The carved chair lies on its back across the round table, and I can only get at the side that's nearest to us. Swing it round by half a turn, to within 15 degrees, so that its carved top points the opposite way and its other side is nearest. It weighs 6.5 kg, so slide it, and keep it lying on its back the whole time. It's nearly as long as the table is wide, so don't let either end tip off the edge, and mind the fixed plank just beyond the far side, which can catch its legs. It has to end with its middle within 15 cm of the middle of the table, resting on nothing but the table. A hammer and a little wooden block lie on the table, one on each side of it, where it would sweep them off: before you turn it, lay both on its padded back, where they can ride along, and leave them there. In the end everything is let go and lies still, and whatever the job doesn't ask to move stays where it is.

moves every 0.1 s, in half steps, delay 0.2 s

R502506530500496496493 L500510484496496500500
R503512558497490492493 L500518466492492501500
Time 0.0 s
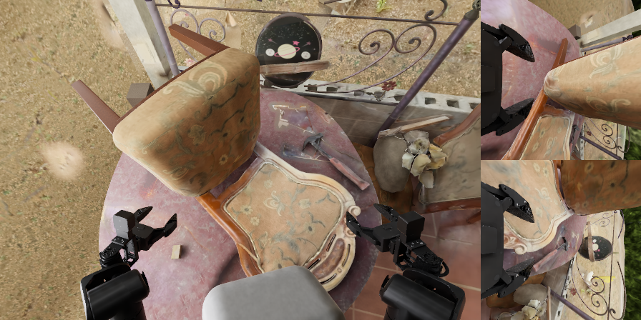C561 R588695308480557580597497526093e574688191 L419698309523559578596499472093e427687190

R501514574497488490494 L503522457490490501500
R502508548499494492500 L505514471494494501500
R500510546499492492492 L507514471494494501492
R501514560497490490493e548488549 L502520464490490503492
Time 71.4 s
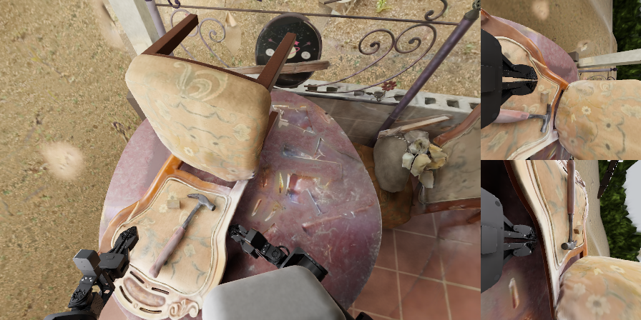C561 R472733298429550550557499582000e576690203 L392700292506549587600499494000e410651154

R446464505503490510500 L473500493e490486497
R446462505503488510500e491502541 L475502493498496502500
R446462507505488509500e493502545 L475500495
R453460508505490507500 L479500492498496500500
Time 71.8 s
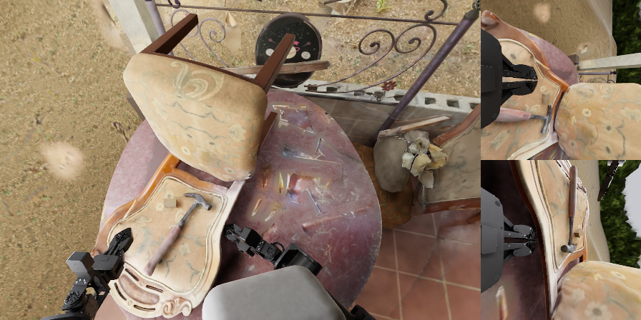C561 R466733298426550546553500585000e574691208 L387701291503549587600499496000e409650154

R457460507505492507500 L481502490
R459460507505492509500 L486502488
R463460507505492509500 L490502485500496500500
R472468505505496509500e505498522 L496502480
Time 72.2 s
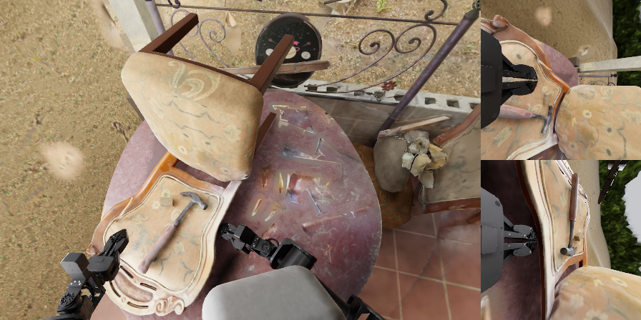C561 R462733298424550542548500588000e574691214 L383701289502549587600500498000e409649154

R480476500505498509500e510496515 L502500480498496500500e510480485
R490482497505498507500 L506500479e508474483
R493488495503498506500 L508500479500498500500
R503490490503498506500 L505500477500496500500
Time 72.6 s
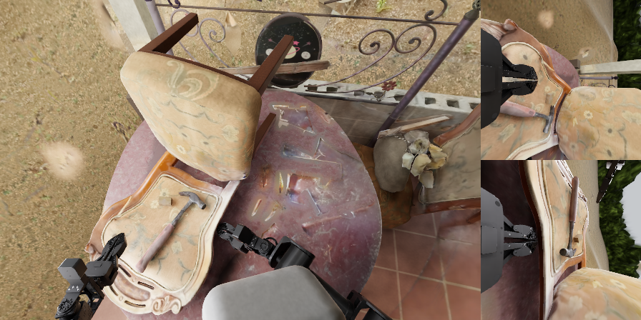C561 R460733298422548541547500589000e575690216 L382701286499550587600499501000e411647152

R512492486 L507502477
R528492482 L508500479500496500500e508470485
R540492481 L508500479e504464485
R542492481 L509504479498498500500
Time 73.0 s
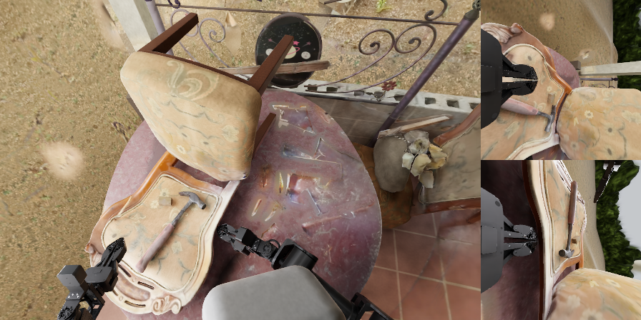C561 R461731296421545541546500589000e577690214 L383701282497549587600500504000e414644149

R536490482 L508502483
R530492484 L506502485
R525494487 L505500489500498500500e493470495
R519492492 L505500491e485466496
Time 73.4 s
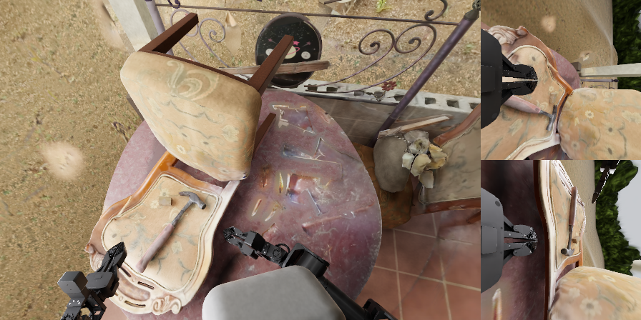C561 R468729293421545541546500589000e584688210 L384701278496550587600500505000e415639146

R517494494 L507504491
R515496494 L505504493
R513498492 L503502496
R511496493 L503500494498498500500e488476499
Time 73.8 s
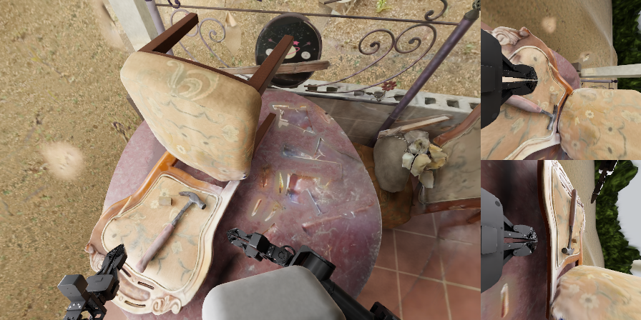C561 R472728291421545541546500589000e587687209 L384701277495550587600500506000e414635145

R511496495 L503500494e486472500
R511496495 L507502495
R510500497 L504502498
R506502497
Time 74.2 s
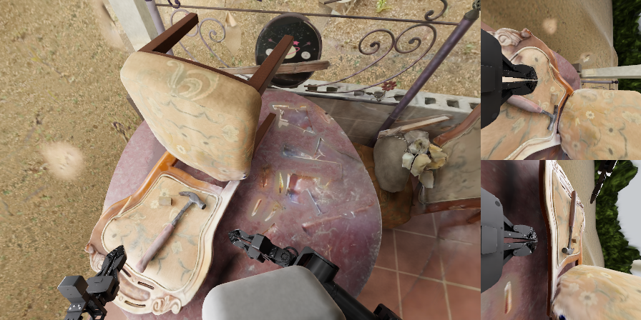C561 R473726290421545541546500589000e589686207 L384701276494550586600500507000e413632145

hold
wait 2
R528492513489510509500
R552482528480518521500
R543490525487514512500
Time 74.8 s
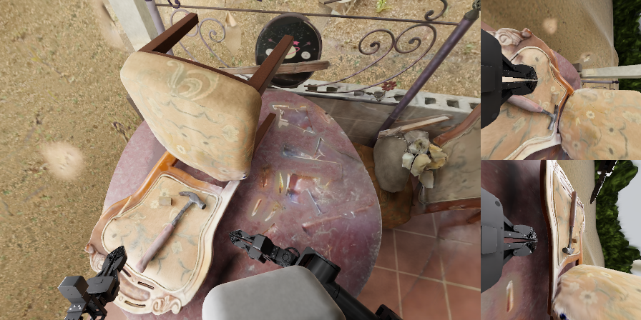C561 R475726290420544541547502589000e590685206 L384701276494550586600500507000e413631145

R543492523487516512500
R550482526482520520500
R567480536481524523500
R567480536479524523500
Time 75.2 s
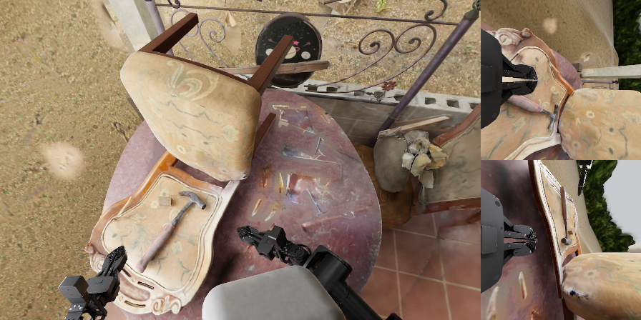C561 R483723295420540545555518582000e591684202 L385701276494550586600500507000e413631145

R541488523487514512500
R539488523487514512500
R548482526482518520500e479504474
R553486542479524523514e467510478
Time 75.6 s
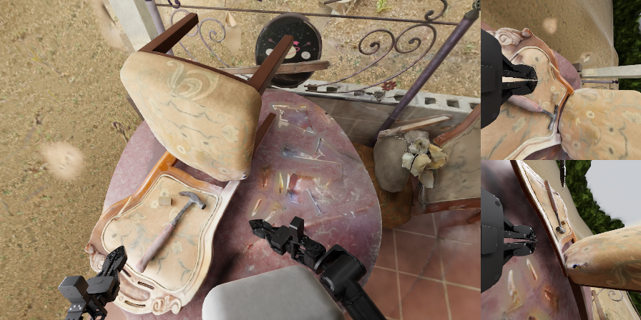C561 R494719300421536551561535571000e591684196 L385701276494550586600500507000e413631145

R544492547479526523508
R537498552479526523514
R529504553477524523509
R525502555477524523515
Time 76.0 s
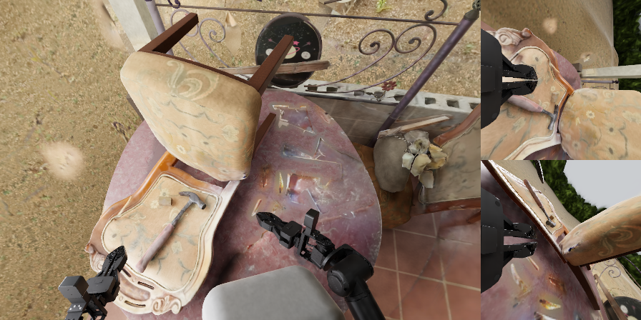C561 R502716308424531558564555554007e585685194 L385701276494550586600500507000e413631145

R525500555479524523511
R525500553479524525517e479510523
R525502553479524525512e487508526
R525506553479522523517
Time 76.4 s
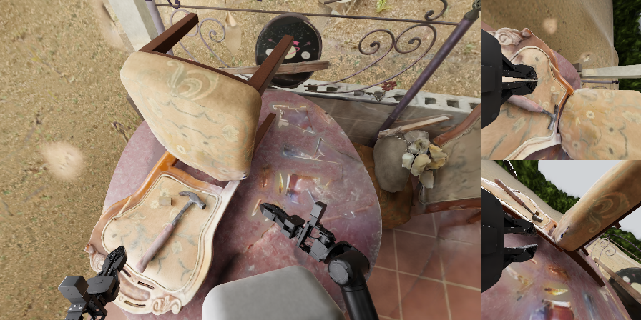C561 R507716318430529565560573533022e577689196 L385701276494550586600500507000e413631145

R525502555479522523512
R525500553479524523517
R523500554479524523512e491504527
R520502552479522525517e502502530
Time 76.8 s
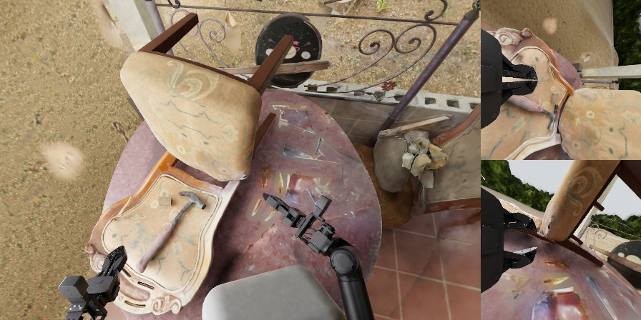C561 R512717329436528571550586511040e572690201 L385701276494550586600500507000e413631145

R520506548479520523513
R518504550477522523518
R523500554477524525512e484504530
R518504564481522523513e493502543
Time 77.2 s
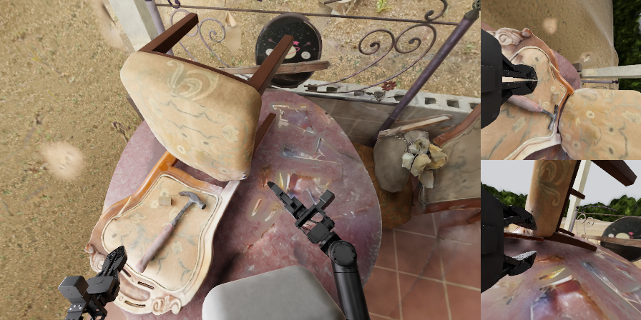C561 R516717339443530577535593490059e569691207 L385701276494550586600500507000e413631145

R506516566480518519508
R498508547488512514505
R498508549491510511500e503496544
R502518562489512511500e511492557
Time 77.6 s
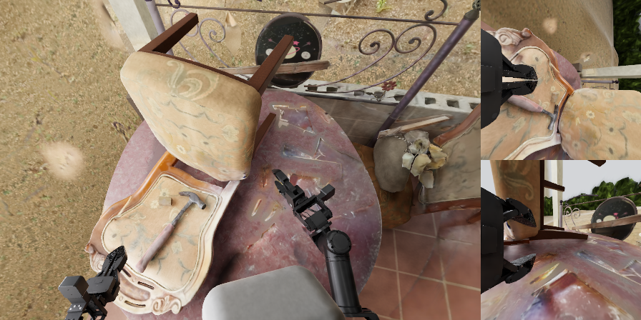C561 R519718350450533580518594473072e565692215 L385701276494550586600500507000e413631145

R493520571487510512500
R492512549491506509500
R486510548495504507500
R484518552495506507500e505486556
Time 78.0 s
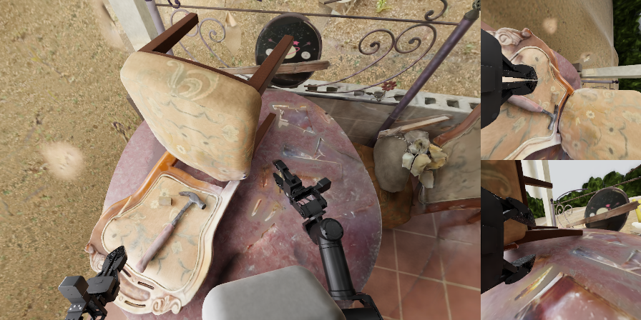C561 R519721362454535582508593465073e564691225 L385701276494550586600500507000e413631145

R480514551495506505500e511482557
R483510528
R481506523
R485508522
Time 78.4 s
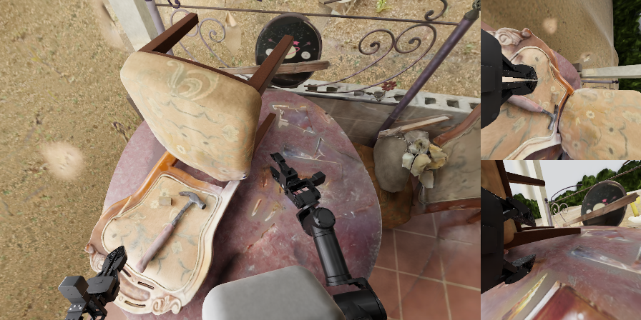C561 R517724371456536582503592461073e564688234 L385701276494550586600500507000e413631145

R480508521e514486531
R484506516e522486530
R485508512
R487508510
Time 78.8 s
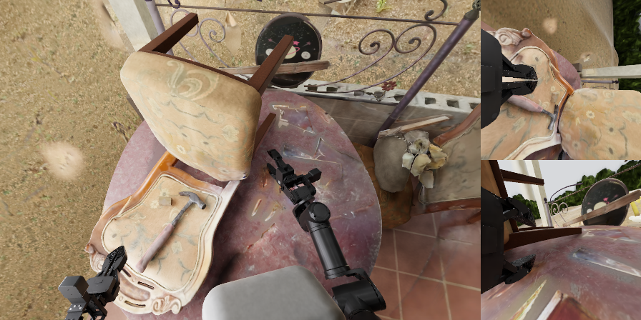C561 R514725376456536583502592461073e564686239 L385701276494550586600500507000e413631145

R491506509
R491504509e517488520
R491504509e521486522
R493506507
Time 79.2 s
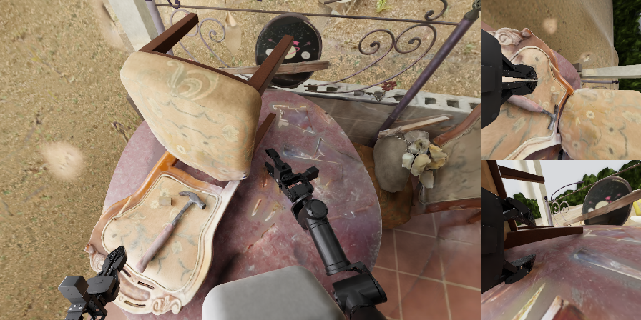C561 R512725378456536582502592461073e565685243 L385701276494550586600500507000e413631145

R492506503
R498502502
hold
hold
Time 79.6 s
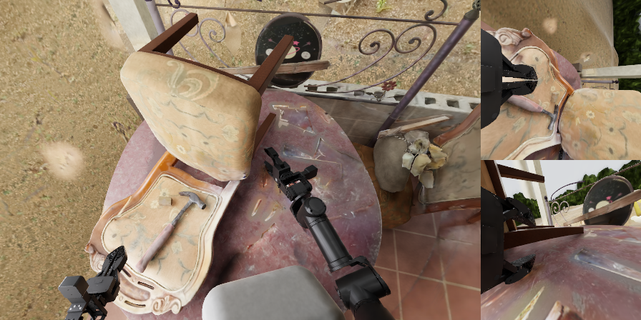C561 R511726379456536582503592461073e567683246 L385701276494550586600500507000e413631145

R480506517
R464508533
R458504537
R466502534
R480502519e496478533
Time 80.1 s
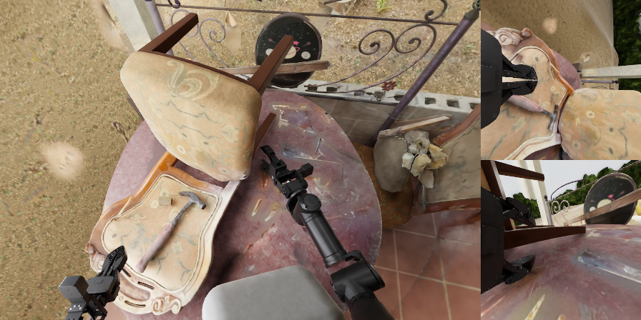C561 R507727383456536582503592461073e564681250 L385701276494550586600500507000e413631145

R480500517e500478530
R482504516
R480502519
R484500514
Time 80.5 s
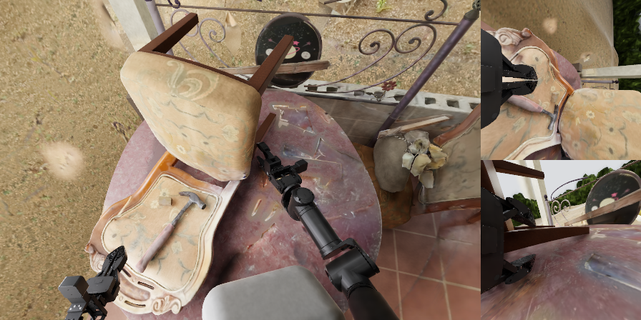C561 R503727387456536582503592461073e561676257 L385701276494550586600500507000e413631145

R487500512
R489500509e496482521
R489500509e498480520
R493502509
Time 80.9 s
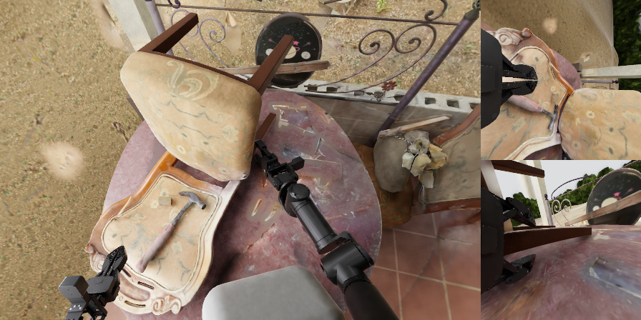C561 R500727390456536582502592461073e557673261 L385701276494550586600500507000e413631145

R495504509
R491502507
R492500503500500502460
R498500502500500502460
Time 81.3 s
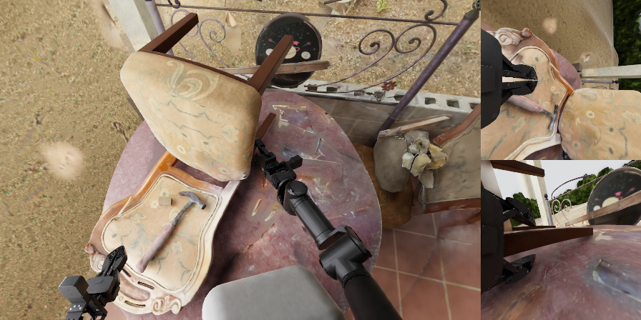C561 R498728392456536582503592461073e556670264 L385701276494550586600500507000e413631145

R500502500498500500460
R500500500498500500460
R498498500500500500460
R500498500500500500460
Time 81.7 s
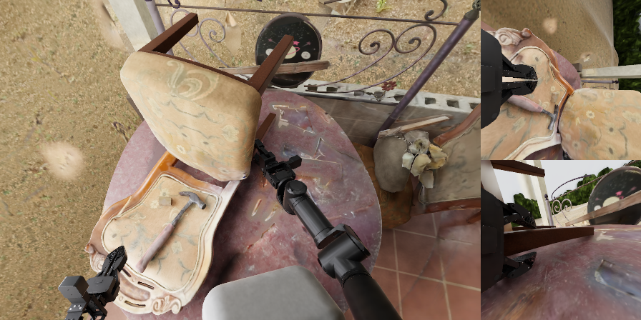C561 R498728392456536582503592461062e555669264 L385701276494550586600500507000e413631145

hold
hold
hold
hold
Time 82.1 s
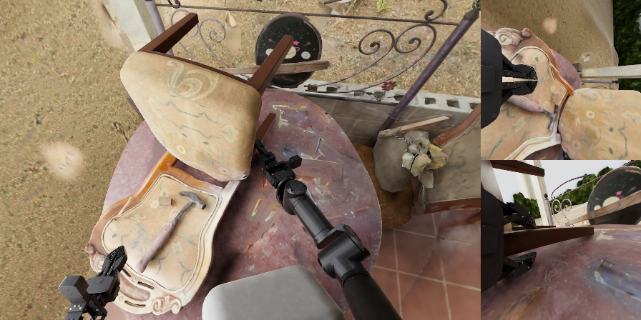C561 R498728392456536582503592461062e555670264 L385701276494550586600500507000e413631145

R502500502 L505500495
R506502501 L513500492
R510500501 L517500490
R512500503 L517500490e498476496
R516498502 L515502488e494470499
R520496502 L519506488
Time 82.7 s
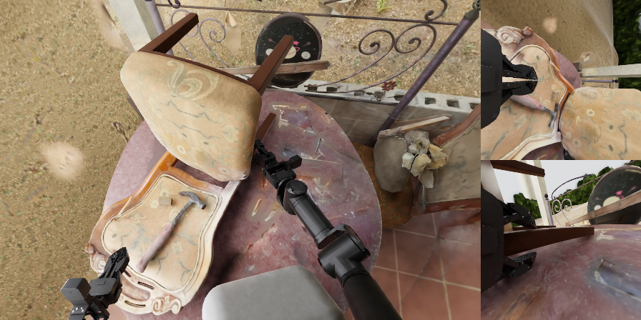C561 R498728392455536582503592461062e556670264 L387701274494550586600500507000e415630144

R524496501e532500500 L517504490
R526494501e534498502 L517502490502498500500
R526494499 L517502488e496472498
R528494497 L517502488e488466501
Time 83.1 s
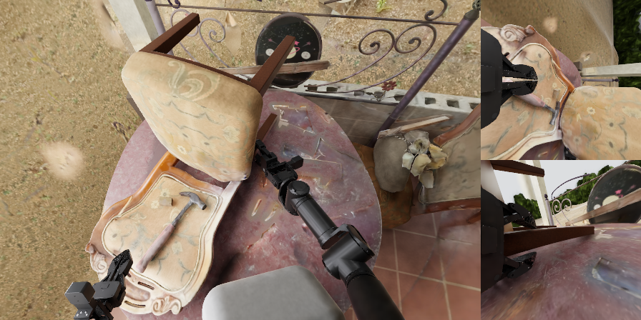C561 R499728391455536581502592460062e559670264 L390701272494550586600500506000e415626144

R530494496502500500490 L520506485
R530496494 L520504485
R533496492 L518502486
R535494490 L518502486e490472503
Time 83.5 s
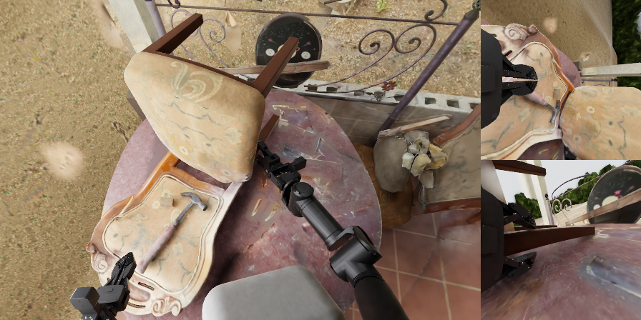C561 R502728389454536581503592460062e564672262 L394701270494549587600500507000e415621143

R535496490 L519500488e485468506
R533496490 L522506485
R533496490e537500489 L520504485
R533496490e539500489 L516502486
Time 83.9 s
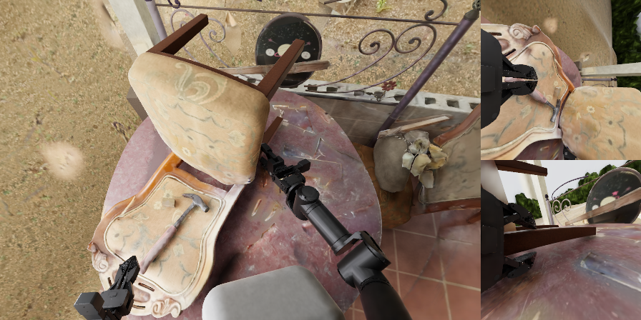C561 R506728386454536581503592460061e570674259 L398701267493549587600500507000e415617143

R533496490 L516500486e487476506
R533496490 L516500486502500500500e481472508
R533496488 L520506483
R533496488500502500490 L516510480
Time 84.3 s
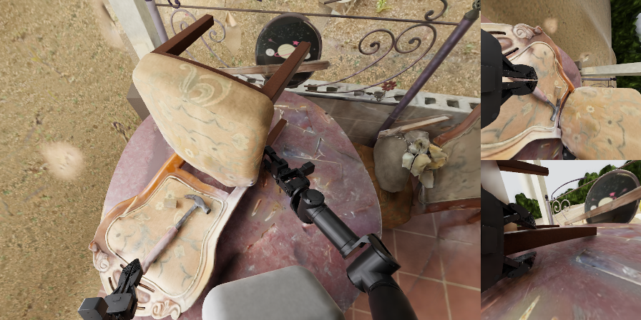C561 R510728382454536581503592460061e575675256 L401701265493548587600500507000e415614143

R533496488 L514506482
R533496488 L514504484e489480507
R533496486 L516500484e483478510
R533496486 L520506481
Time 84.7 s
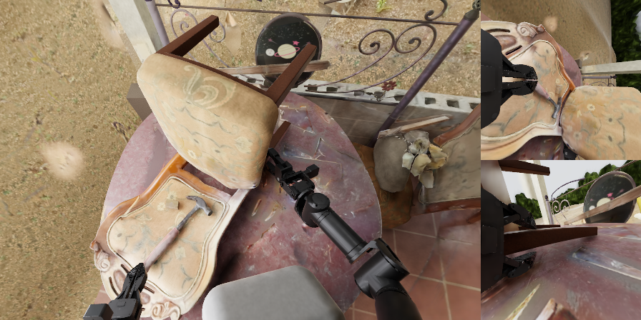C561 R513727379453537581503592460060e580676253 L404701262494548587600500507000e415611143

R531498486 L516506480
R531498486 L514504482500498500500
R530498484 L514504482e491488505
R530498484 L514504482e485486510
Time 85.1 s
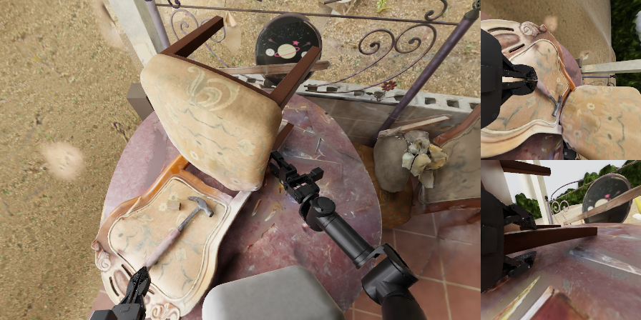C561 R517727376454536581502592460058e585676249 L408702259494548587600500506000e414608144

R528500484 L518508480
R528500484 L514506480
R528500484 L512504480
R528500482 L511504478500498500500e493492505
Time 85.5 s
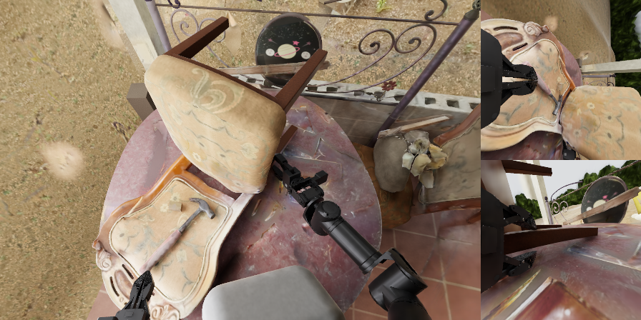C561 R521727372454536581502592460057e589677245 L412702256494548588600500507000e414606144

R530500482 L513504478e489492507
R528502482 L516508480
R521502489500502500490e508504481 L508504487
R519502492e504506483 L505504487
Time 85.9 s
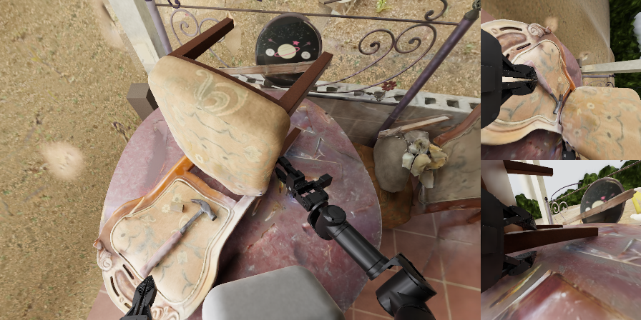C561 R524727368454536581502592460056e592677242 L415702252493547588600500507000e414604145

R519502492 L506504487e491498505
R519502492 L506504487e487498506
R516502496 L505504491
R514502498 L503504492
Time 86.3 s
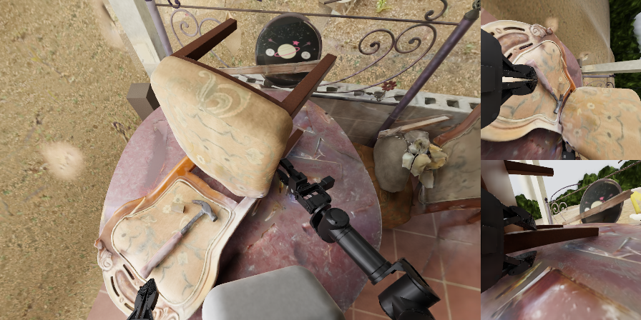C561 R526727366454536581502592460056e593677239 L416702250493547588600500508000e414603145

R514502496 L505504491
R516502496 L507504489
R514502496 L503502490
R512502499 L499502494e491502505
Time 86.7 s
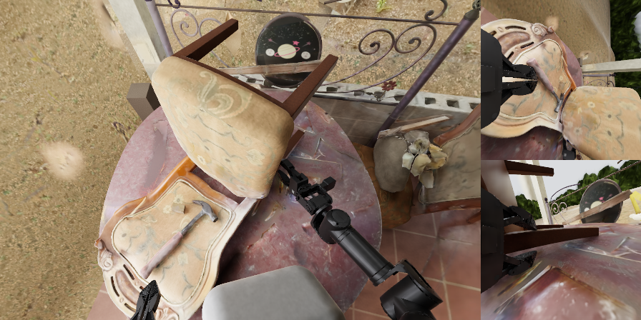C561 R527727365454536581502592460056e594677238 L418702249494548588600500507000e413603145

R512502501 L498502496e487502506
R510502501 L502504498
R510502501 L500504496
R510502501
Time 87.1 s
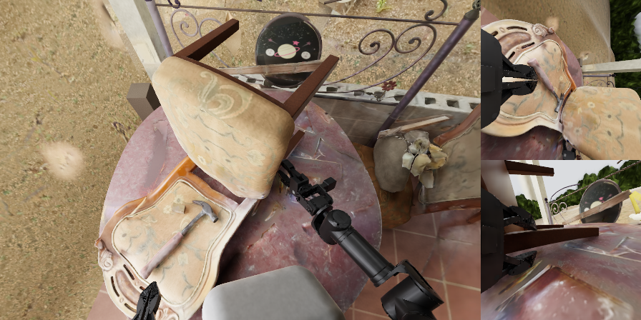C561 R527727365454536581502592460055e595677238 L418702248493548588600500508000e413602146

R510502501
R510502501
R510502501
R510502501
R510502501
R510502501
R510502501
R510502501
R514502498 L505500495502500500500
R516502496 L511500491
R519502492 L512502484
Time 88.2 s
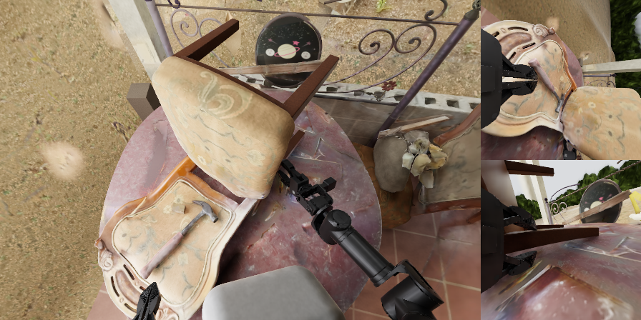C561 R527727365454536581502592460055e595677238 L418702248493548588600500508000e413602146

R521502487500504500490 L512502482
R524502485 L512502480
R526502481 L511502478e498496502
R526502481 L511502478e494498503
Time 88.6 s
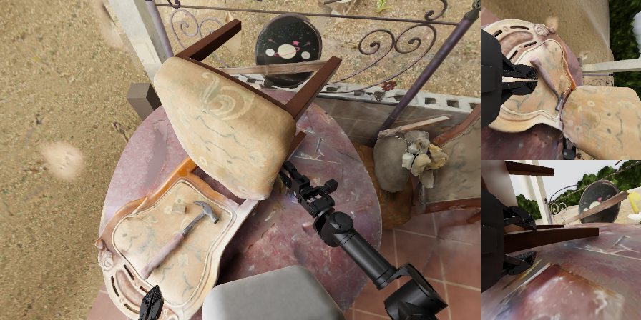C561 R529727363454536581501592460055e596677236 L421702245493547588600500507000e415602145

R526504479 L515504478500498500500
R526504479 L513504478
R526504479 L511504478e500500500
R525504477498504498490 L510502481e492498503
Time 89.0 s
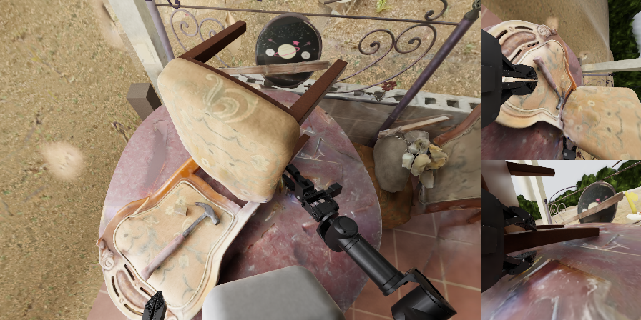C561 R532726359454535582500592460054e600676232 L423702241493547588600500508000e415601145

R521510475498504498460 L514502480
R518522468496502498467 L513502478
R522532463494500497478 L511502476
R518520468496500498491 L509504477
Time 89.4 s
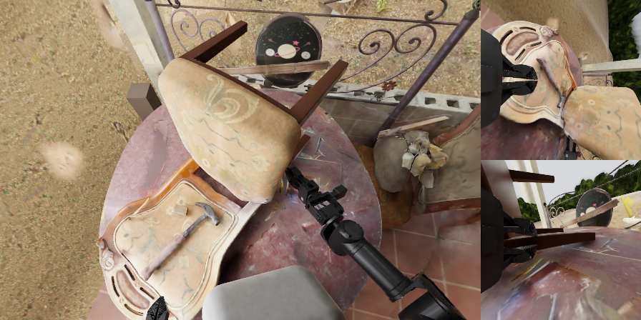C561 R536724357456534583499593462015e603675229 L426703238493546588600500508000e415601145

R513498478 L509504477e494502503
R515500478500502500500e507500473 L509504479e490504503
R517502478e507500473 L513504478
R515502476 L511504478
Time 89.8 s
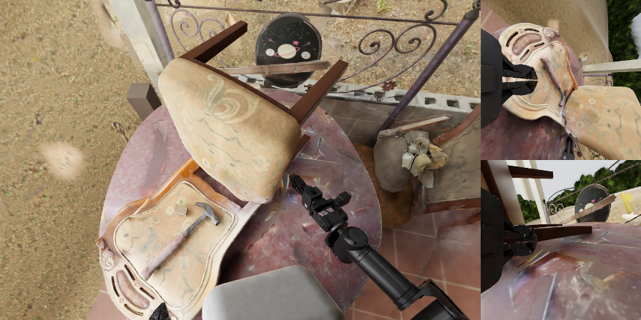C561 R539727351457536582500592460000e606674224 L428703234492546588600500509000e417601144

R513500476500502500500 L509504479502500500500
R515502476 L508504479
R513502476 L509504479e496506500
R517502476500502500500 L510502481e492504503
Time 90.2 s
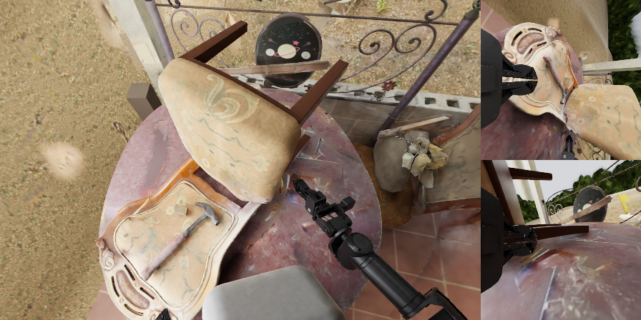C561 R542727346458536583499592460000e608674220 L430703230493546589600500508000e417601144

R515500476 L512504480
R513502476 L512506480
R515502478500502500500 L510506481
R515502476 L508506481
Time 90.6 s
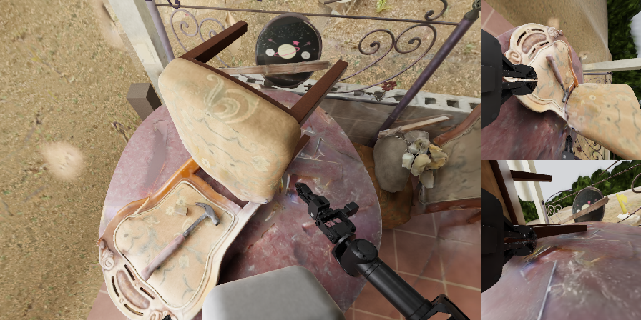C561 R545727342458536583499592460000e610672216 L433704226493545589600500508000e417602144

R513502474500502500500 L508506479e496510498
R513500476 L509506479500498500500e494512501
R513500476500502498500 L512506480
R515502476 L512506480
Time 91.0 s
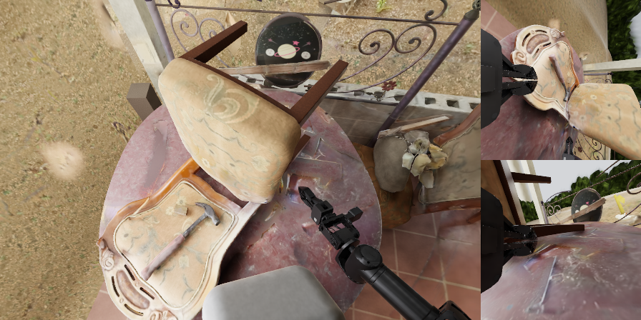C561 R547727337459536584498592460000e612670212 L434705222492545589600500509000e418603143

R513502474500502500500 L509506479
R513502474e505494475 L508506479502498502500
R511502474500504500500e503494475 L508506479e496516498
R513502476 L508508479e490516501
